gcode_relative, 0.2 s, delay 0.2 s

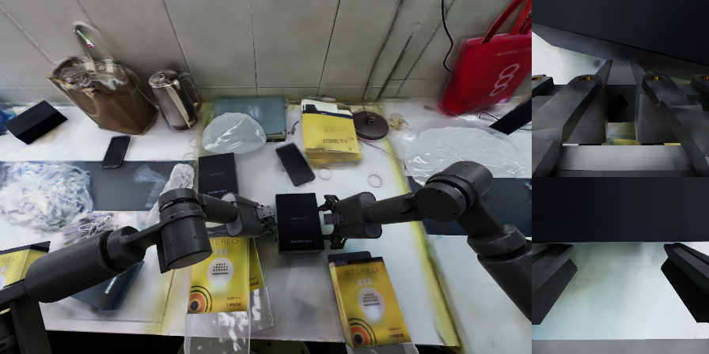R 473 -247 27, 18 28 -94, 98 7 21, 68. L 467 -91 38, 19 -41 -89, -94 -33 -4, 0. Camera 288 -99 635, 49 4 -87, 4 -100 -3

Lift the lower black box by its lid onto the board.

T1 G91 G1 X-2.8 Y-4.1 Z-0.2 A-0.6 B0.0 C-0.7 S69.6
T2 G91 G1 X-1.4 Y-4.0 Z0.3 A-0.7 B0.0 C-0.8 S0.0
